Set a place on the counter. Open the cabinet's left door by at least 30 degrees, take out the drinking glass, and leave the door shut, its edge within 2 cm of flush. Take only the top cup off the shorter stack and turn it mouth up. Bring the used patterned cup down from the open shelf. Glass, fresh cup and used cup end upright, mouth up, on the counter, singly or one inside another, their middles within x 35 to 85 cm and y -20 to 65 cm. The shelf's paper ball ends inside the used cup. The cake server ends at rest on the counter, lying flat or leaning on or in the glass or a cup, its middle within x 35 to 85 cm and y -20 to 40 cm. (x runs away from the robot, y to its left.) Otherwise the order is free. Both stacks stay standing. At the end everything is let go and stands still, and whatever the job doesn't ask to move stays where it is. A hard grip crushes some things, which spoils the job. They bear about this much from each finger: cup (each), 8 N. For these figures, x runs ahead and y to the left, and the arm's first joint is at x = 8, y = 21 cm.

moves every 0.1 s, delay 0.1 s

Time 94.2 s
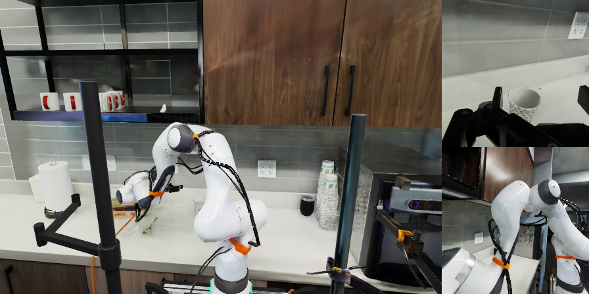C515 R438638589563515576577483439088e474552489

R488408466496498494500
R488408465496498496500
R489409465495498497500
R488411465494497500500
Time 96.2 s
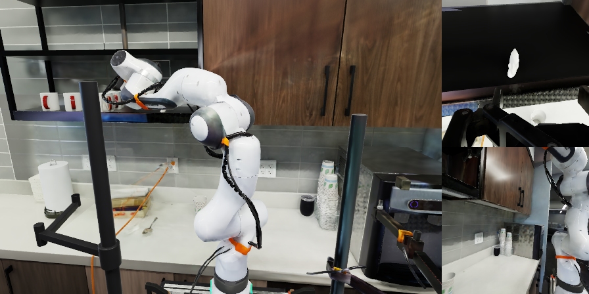C515 R425528573521551583597499476088e500530444

R490500510497498501500
R493496507498498501500
R493497507498498501500
R493499507
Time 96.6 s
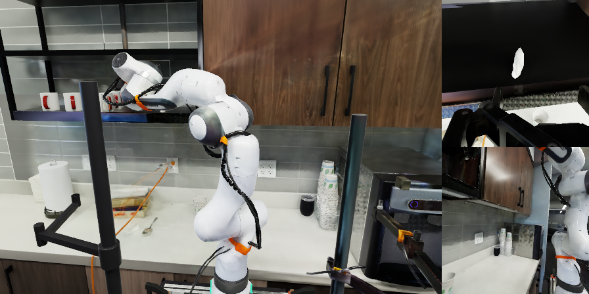C515 R424528574520552583597500477088e499530446

R495500507
R497501505
R499501503
hold
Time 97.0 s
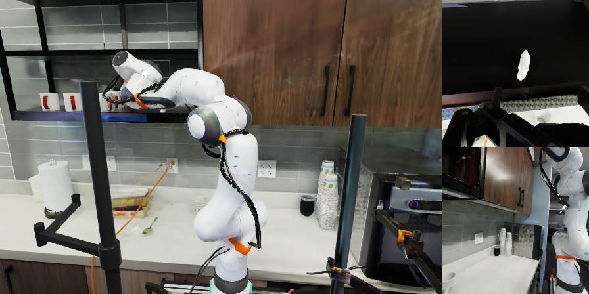C515 R422529576519553583598500478088e498530448

R501500498
R501500497
R501500497
R501500497
R501500497
R502500498
R503500498
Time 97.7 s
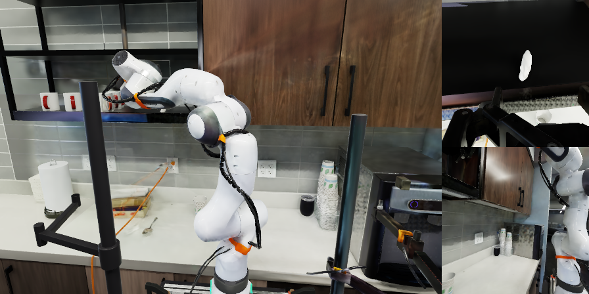C515 R422529576518553583598500479088e498530448

R503500498
R503500498
R502501498
R502501498
R501502498
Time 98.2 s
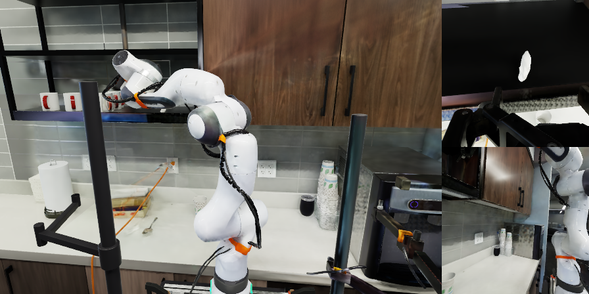C515 R422528576518553583598500479088e498530448

R501502499
R501502499
R501502499
hold
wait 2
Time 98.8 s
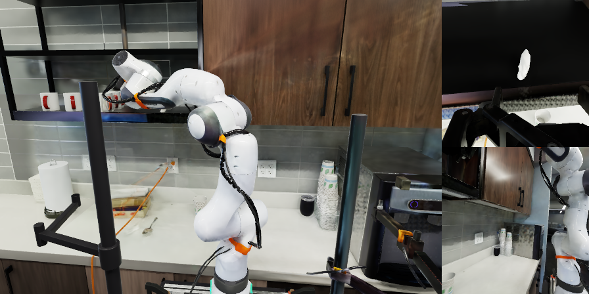C515 R422529576519553583598499478088e498530447

hold
hold
R500506514500503501479
R501513527500506501479
R500513529500506501481
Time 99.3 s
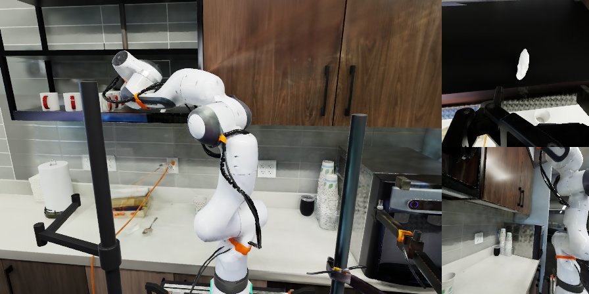C515 R423530577520554582597499477076e497530449

R498515539501508501490
R496514546501509501500
R495508540502508501500
R497509541502505502500
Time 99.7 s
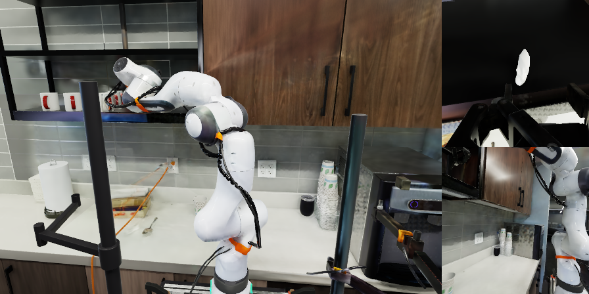C515 R424536585526554580595498470066e495531454

R500510539502503502500
R502505531502502502500
R500502526503501502500
R497499523503500503500
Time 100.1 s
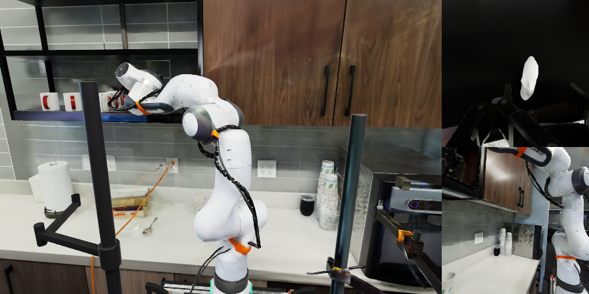C515 R426540592529555579595497468066e492532460

R495497518503500503460
R495496516503500503460
R494495515503499502460
R495495514503499502460
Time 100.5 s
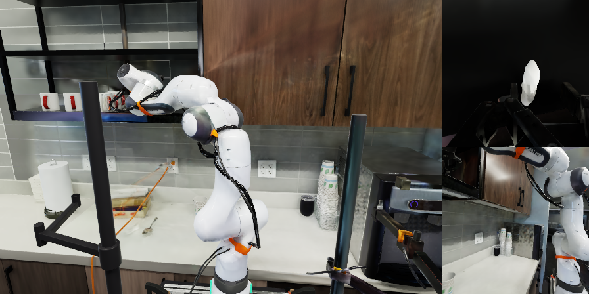C515 R426540593529555579594497467045e492533460

R495496514503499502460
R495497514503499502464
R495497513503500502473
R496498509502500501482
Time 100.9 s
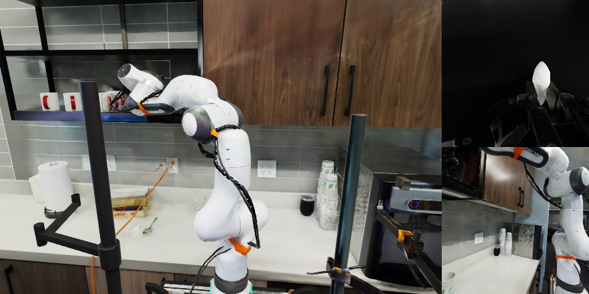C515 R426540595528554580595499468017e492533461

R496498504501500501484
R497498500500500501484
R499498498500500500485
R500499498
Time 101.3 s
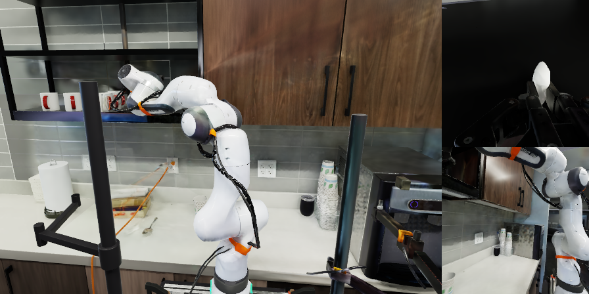C515 R425539597527553580595500468016e491533463

R501500498
R502501498
R502501498
R500483491
R498465484
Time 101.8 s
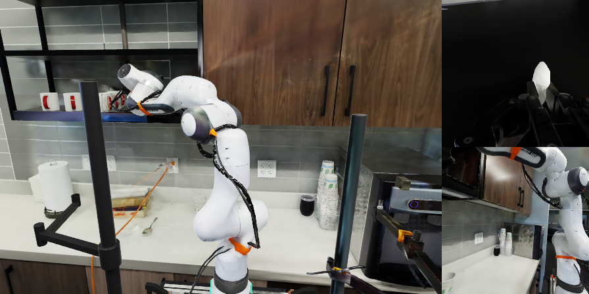C515 R424539596527553580595500468016e491533463

R498467485
R498477489
R498491494
R499500498498499498490
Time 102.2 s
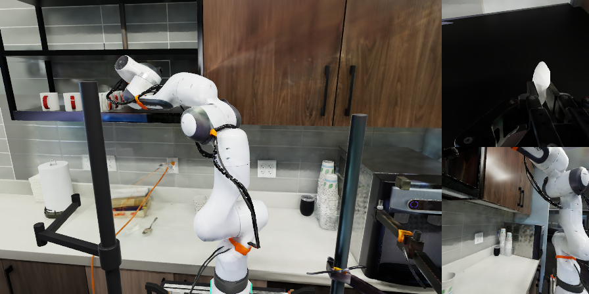C515 R424530593527552581594502467016e491533463

R498502499
R498502499
hold
hold
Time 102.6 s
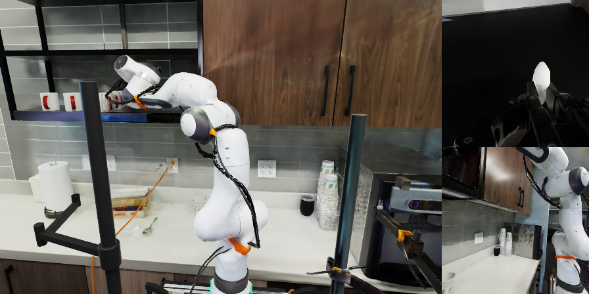C515 R423531593527553580595500468016e490534463

hold
hold
hold
hold
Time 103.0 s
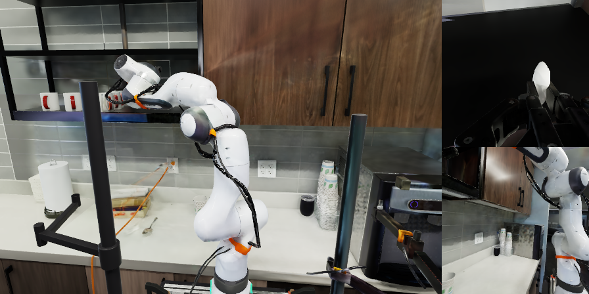C515 R423530593527553580595500468016e491533462

R502491473501498503490
R503481448502495505490
R506490425501493508490
R510504410500491509490
R516537418496492509490
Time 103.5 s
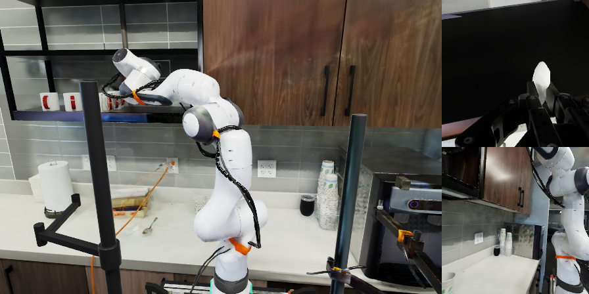C515 R421526578518556581596507474016e495531452

R522565432493493508490
R526588455490494508490
R526600471488495509490
R525604483486496509490
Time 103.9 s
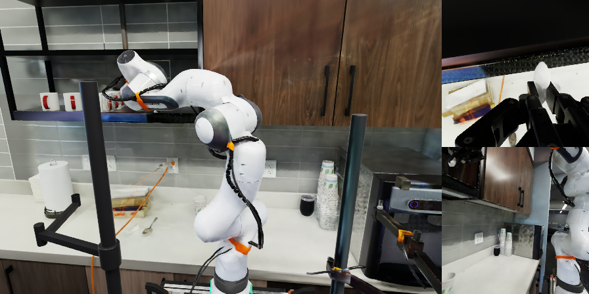C515 R424544561507566575597513480016e506530436

R523604489486496509490
R520601492485496509490
R518599494485497509490
R517597497484498509490
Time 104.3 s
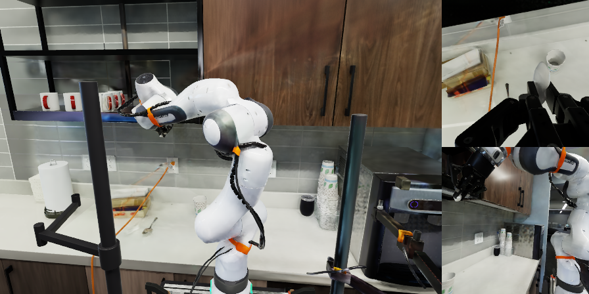C515 R429573560499578562596517479016e511530432

R517596499484499508490
R516595503484501508490
R514595507484502508490
R513595512485504507490
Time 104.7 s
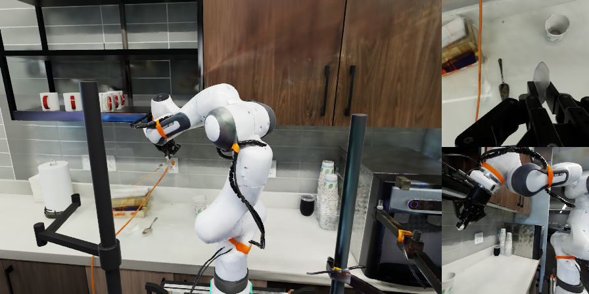C515 R435600561494588547595520475016e511530437

R514595515485505506490
R515593520485508505490
R516592524485509504490
R518589531486512503490
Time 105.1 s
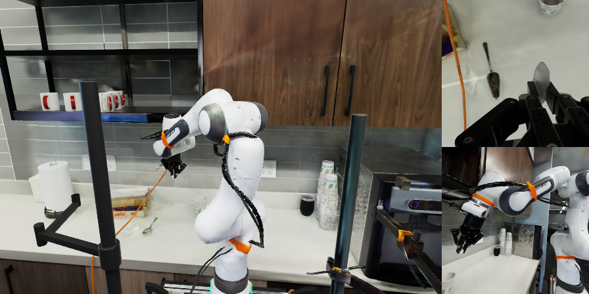C515 R440627566492595532592519465016e505530450

R520586538487514502490
R524576551487517500490
R528568562486520499490
R531551573486522499490
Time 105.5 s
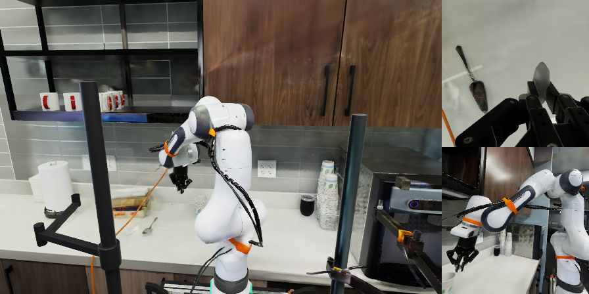C515 R447650576495598518584514448016e497535468

R534537579485524499490
R534519581487524499490
R533507580489525499490
R532504579491525499490
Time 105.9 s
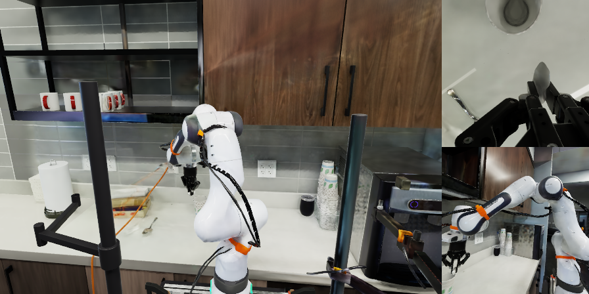C515 R458658597499600506571505430016e491545487

R533505578493524500490
R523528557496518500490
R514551537497512500490
R505548518498508500490
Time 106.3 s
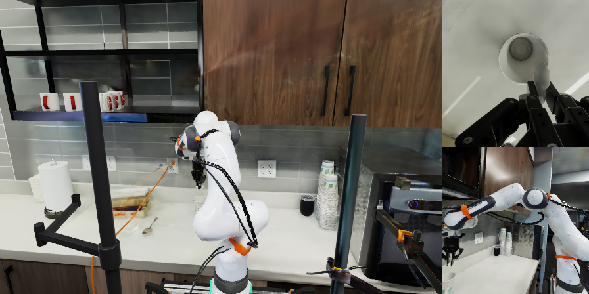C515 R467661614500600501559501419016e489556501

R500534508499506500490
R498515507501505501490
R500502506501504501490
R501497505502504502490
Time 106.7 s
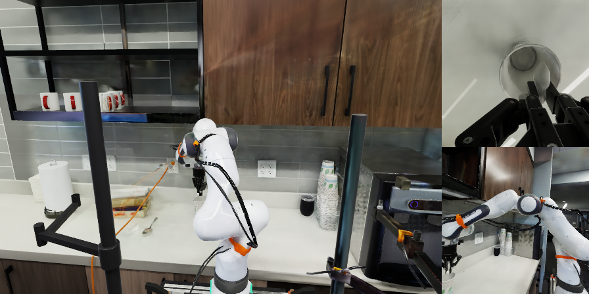C515 R466670615501600499558498418016e488562506

R502499504501504501490
R502501502501504501490
R503502501
R502502500
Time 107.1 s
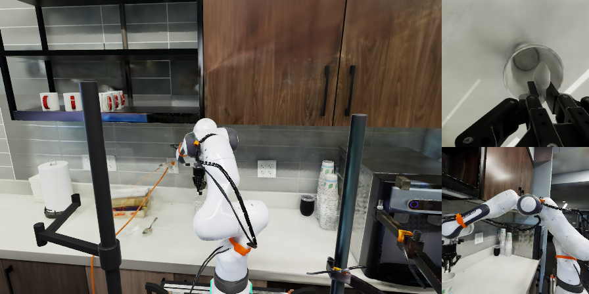C515 R466669616500600500555500416016e488562506

R502501499
R501501498
R501501498
R501501498
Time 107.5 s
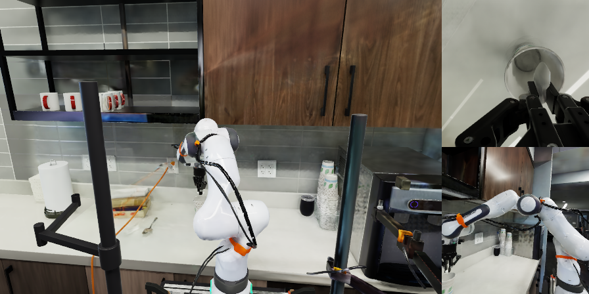C515 R466669617499600500554500416015e489562506

R502501498
R502500498
hold
hold
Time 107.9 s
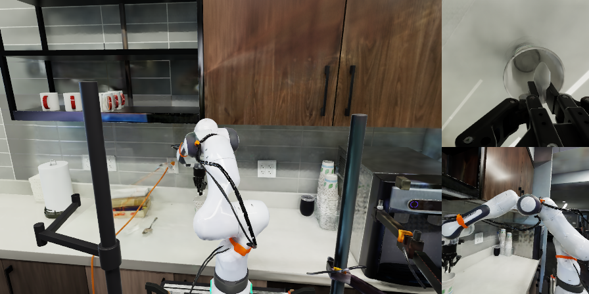C515 R467670616500600500555500416015e489562506

R500498499
R500498499
R500498499
R500498499
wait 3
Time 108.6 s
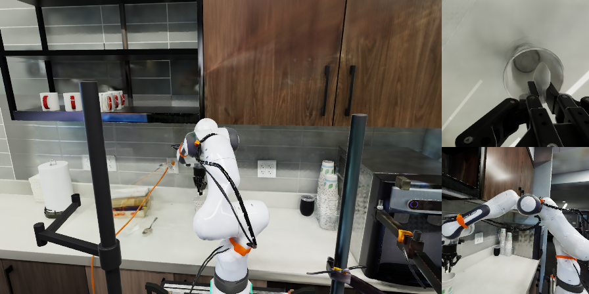C515 R467670616500600500555500416015e489562506

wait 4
R500513501
R500524501
R501531502
R500527504
R500527505
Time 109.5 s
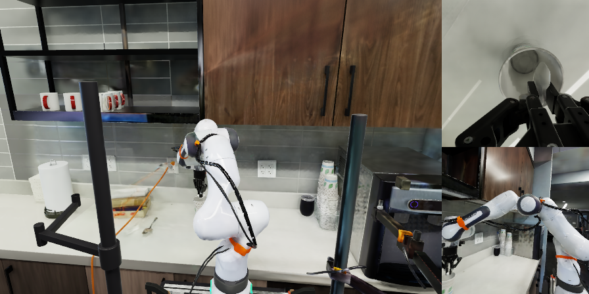C515 R467675615500600500555499416015e489562506

R500524506
R500522507
R500520507
R500518507
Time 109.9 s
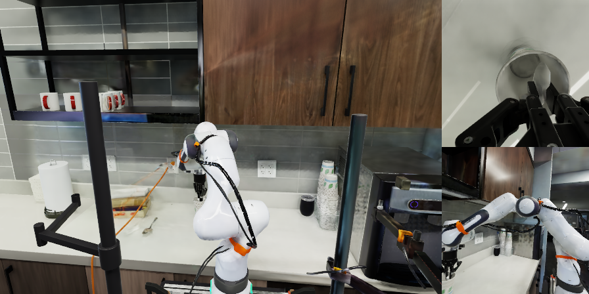C515 R467680615501600500555499416015e488564508

R500517507
R500516507
R500516507
R500516507
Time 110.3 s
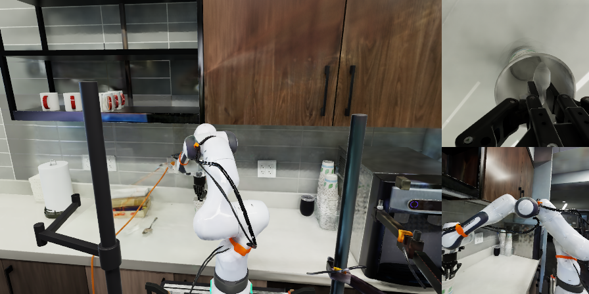C515 R467683615501600500555499416015e488566509

R500513507500500501514
R500510507500500501510
R500508507500500501510
R500506508
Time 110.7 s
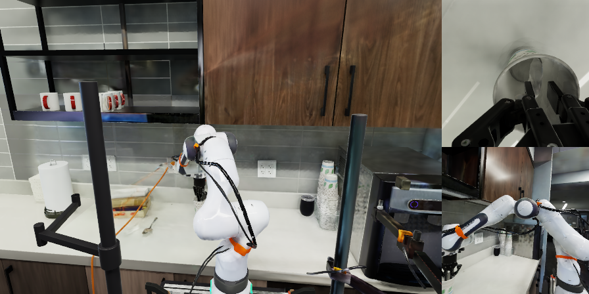C515 R467685614501600499555499416025e488567509

R500506508
R500506508
R500504507
R499503505
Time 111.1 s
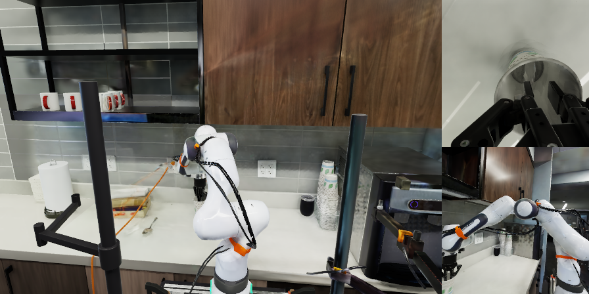C515 R467686616500600500554499416025e488568510

R499501503
hold
hold
hold
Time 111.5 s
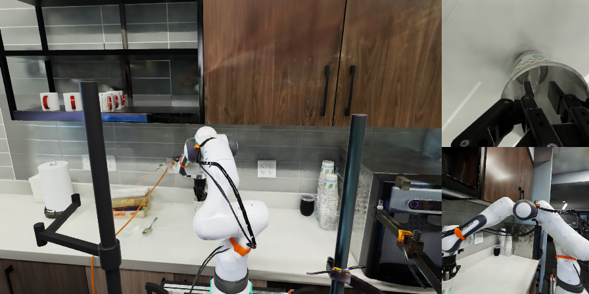C515 R467686617500600500554500416025e488569511

R501499498
R501499498
R501499498
R501499498
R501499498
R501499498
R501499498
R501499498
R501499498
R501499498
R501499498
R501499498
R501499498
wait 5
R500481499
R500464499
R500449499
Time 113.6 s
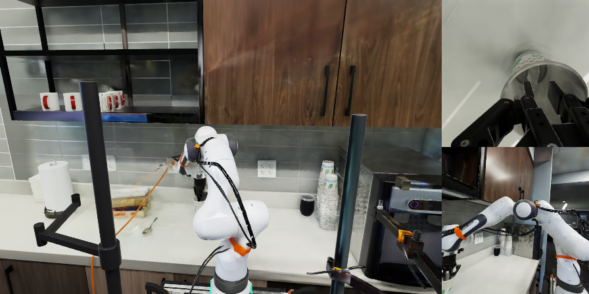C515 R467684616500600499555499416025e489567510

R500440499
R484441491505495498500
R467445483510490496500
R447469469515483494500
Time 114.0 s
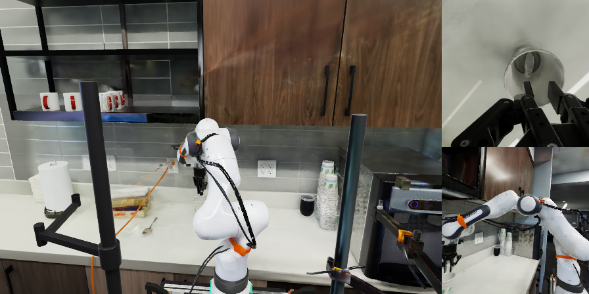C515 R465665616502600503558501419025e489559503

R432491458519478494500
R429513451521475495507
R432527447521474497507
R438533446520474500505
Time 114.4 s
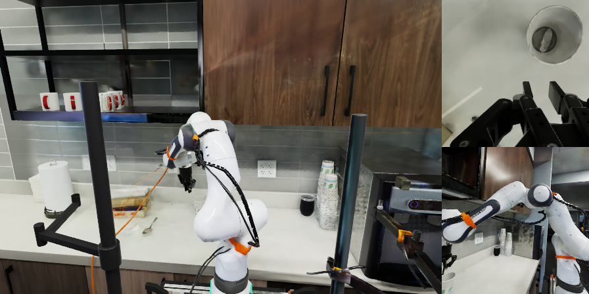C515 R444664606506597523578510439032e484551494

R442533446519473502500
R444532447517473505500
R445531447515473507500
R442532451513474509500
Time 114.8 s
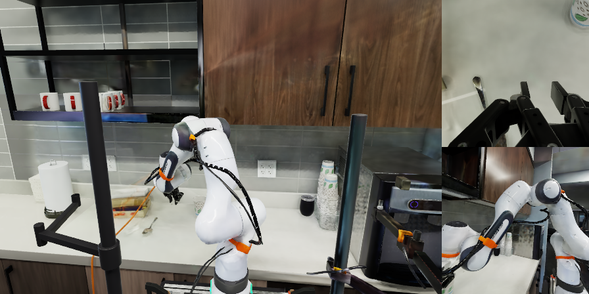C515 R426675591495592540593519468032e478549488

R440534455512475510500
R440539473510482509500
R441544490508489508500
R456534502506495506500
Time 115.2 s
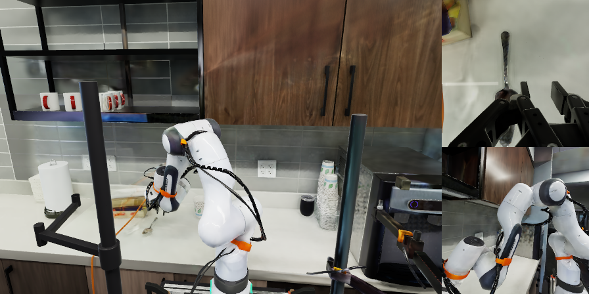C515 R411684578479587545596527492032e469553486

R469522510505498504500
R481510513504500504500
R487503513503501504500
R489500510502502504500
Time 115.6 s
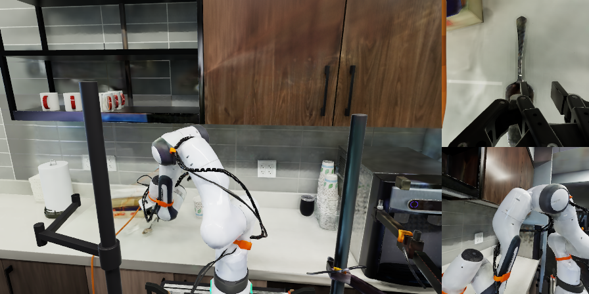C515 R407690579478586547596527496032e461559486

R489500508501502504500
R490502505501501503500
R492504503
R496504501
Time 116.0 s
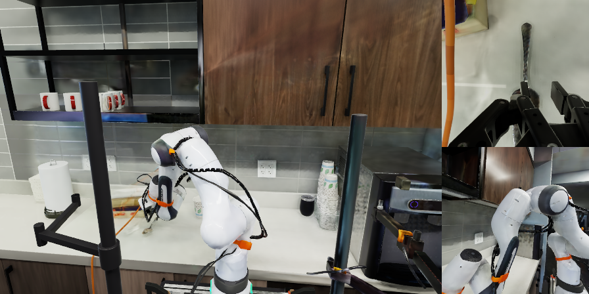C515 R404689581476584548595530495032e460560487

R499503500
hold
R501498500
R501497500
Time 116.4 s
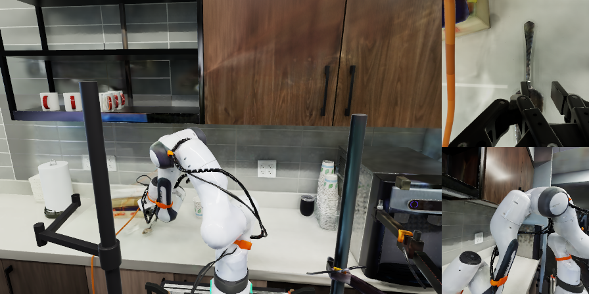C515 R404691581475584548595531495032e459561487

R501498499
R501498499
R501498499
R501498499
R501498499
R501498499
R501498499
R502499499
R502499498
R502500498
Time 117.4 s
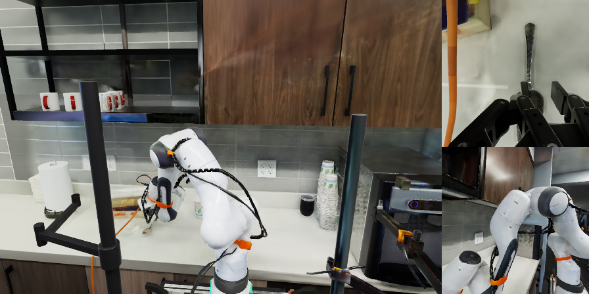C515 R403690581475584549595531495032e459561487

R502500498
R502500498
R497512506499502495494
R493521513499504492494
R488526519499504490500
R485524520500503492500
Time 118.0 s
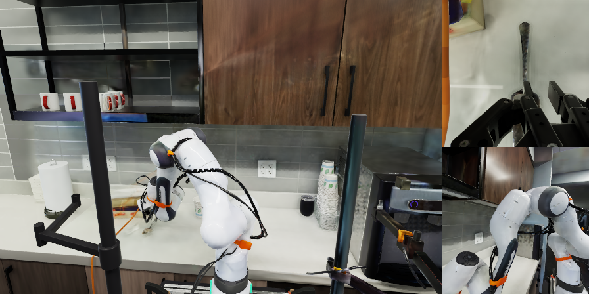C515 R404692582482586548596525492026e458562487

R484526522500502495500
R487525522
R489524522
R491521520
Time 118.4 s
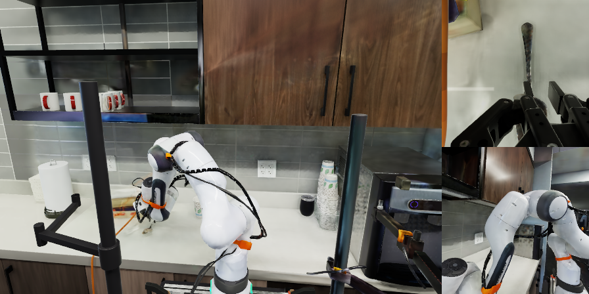C515 R401697585486587548597521490026e456566489

R491520516
R491519513
R491519511
R492517510
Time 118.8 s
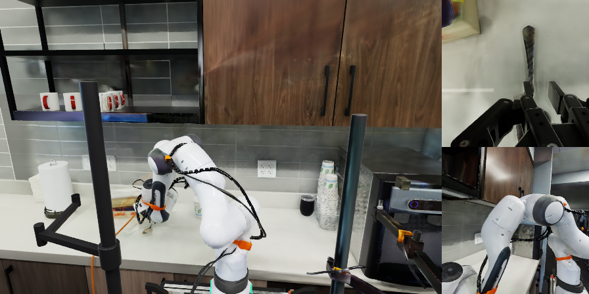C515 R400700588487587548597521490026e455569491

R493517509
R494517508
R494515507
R494512507
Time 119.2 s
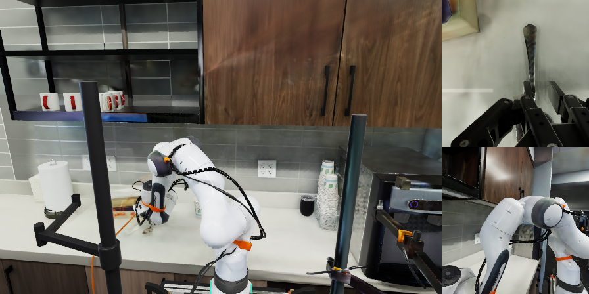C515 R400702588487587548597520490026e455571492

R494510507
R494509507
R494509507
R495509506
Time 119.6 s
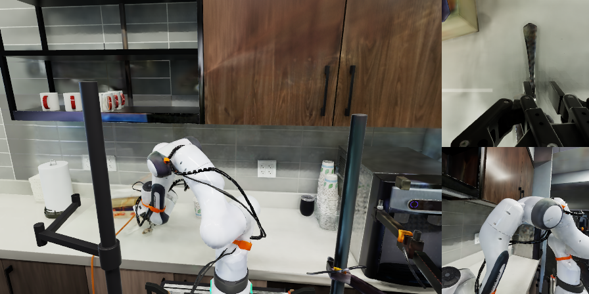C515 R400703588487587548597520490026e454572492

R495508506
R496507504
R497503503
R499503500
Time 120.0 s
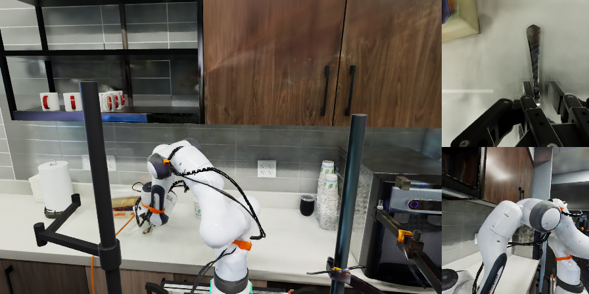C515 R399704590487586548597521490026e454574493

R500503498
R501503497
R501503497
R501503497500500500475
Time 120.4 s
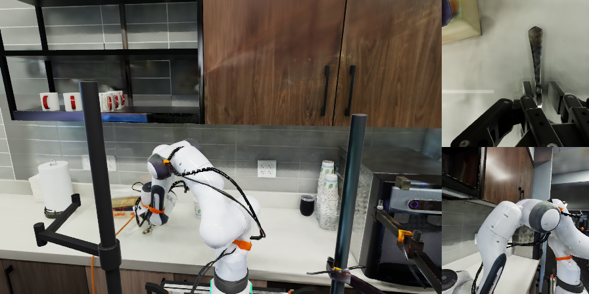C515 R399704591486586548597521490026e454574494

R501503497500500500475
R501502497500500500477
R500502497500500500486
R500501498500500500493
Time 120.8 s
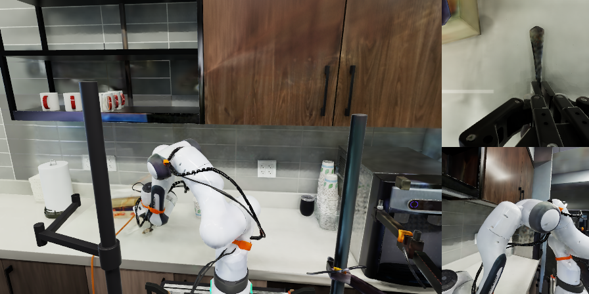C515 R399704590487586548597521490007e454575494

R500501498500500500493
R500501498500500500493
R500501498
R500501498
R500501498
R500501498
R512488491
R525475485
R525475485
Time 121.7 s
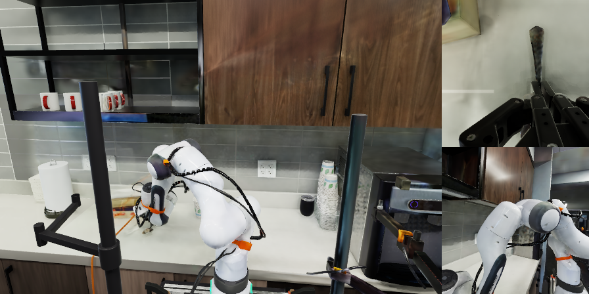C515 R400704590486586548597521490007e454574493

R521475487
R513476491
R507478494
R504481497
